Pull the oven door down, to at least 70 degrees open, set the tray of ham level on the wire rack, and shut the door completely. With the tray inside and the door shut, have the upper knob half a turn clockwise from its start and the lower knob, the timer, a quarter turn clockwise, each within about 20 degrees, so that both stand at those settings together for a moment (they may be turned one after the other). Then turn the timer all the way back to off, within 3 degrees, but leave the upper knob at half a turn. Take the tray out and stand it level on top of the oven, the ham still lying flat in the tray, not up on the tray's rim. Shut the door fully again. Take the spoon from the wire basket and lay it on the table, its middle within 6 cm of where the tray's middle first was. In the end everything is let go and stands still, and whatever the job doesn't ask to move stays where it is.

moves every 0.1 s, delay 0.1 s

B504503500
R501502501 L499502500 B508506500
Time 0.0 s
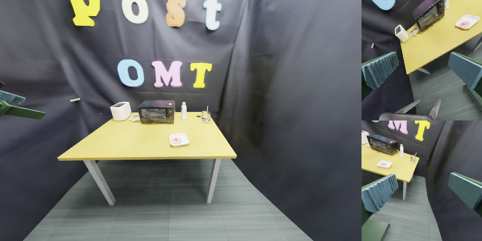C526 R618527287496536593594471515086e683550198 L385528325499563578584542467086e319527250 E500526

R501502501 L498502500 B512508500
B515510500
B516510500
B516511500
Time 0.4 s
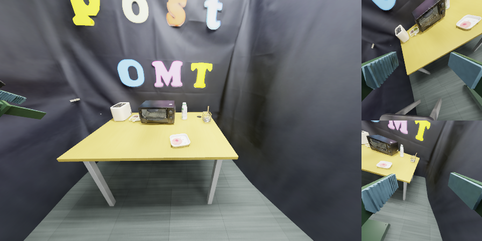C526 R616523286497536593595471515086e680546196 L383524326500563578584542466086e317524252 E500526

B516511500
B516511500
B516511500
B516510500
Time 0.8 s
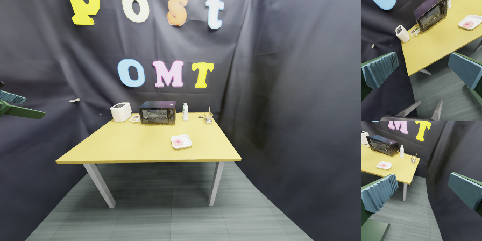C526 R612521285497536593595471515086e677544195 L379522324500563578584542466086e313522249 E500526

B516510500
B516510500
B516511500
B516511500
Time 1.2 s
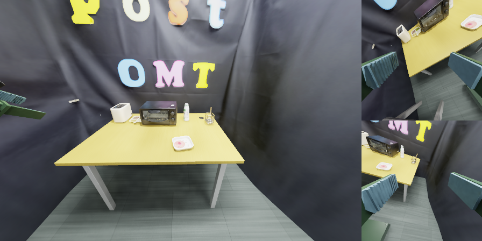C526 R620525287497536593595471514086e684548197 L387526328500563578584542466086e320525253 E500526

B516511500
B516511500
B516510500
B516510500
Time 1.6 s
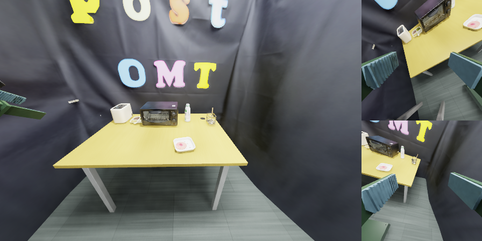C526 R617522288497536593595471515086e682545199 L384523328500563578584542466086e318523253 E500526

B516510500
B516511500
B516511500
B516511500
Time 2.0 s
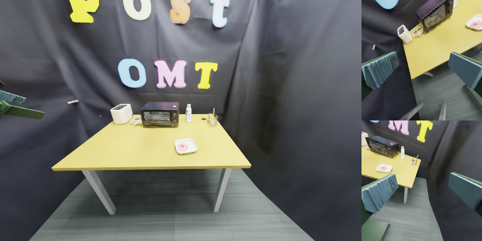C526 R617523284497536593595471515086e682546195 L384525324500563578584542466086e318524249 E500526

B516511500
B516510500
B515510500
B515510500
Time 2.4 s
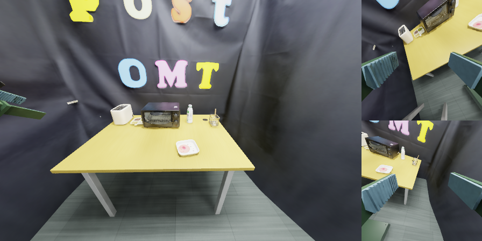C526 R617525287497536593595471515086e681548197 L384526327500563578584542466086e317526252 E500526

B515511500
B516511500
B516511500
B516511500
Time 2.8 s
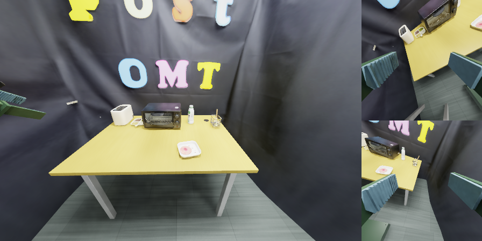C525 R619526286498536593595471514086e683549196 L387527329501563578584542465086e320527255 E500526

B516510500
B516510500
B516510500
B516511500
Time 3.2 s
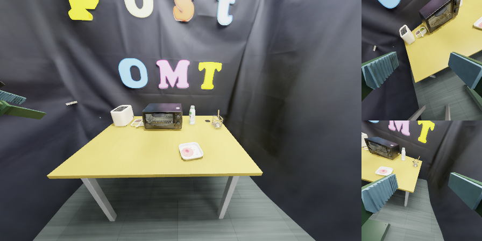C526 R613530287496536593595471515086e678553198 L380532326500563578584542467086e314531251 E500526

B516511500
B516511500
B516511500
B516510500
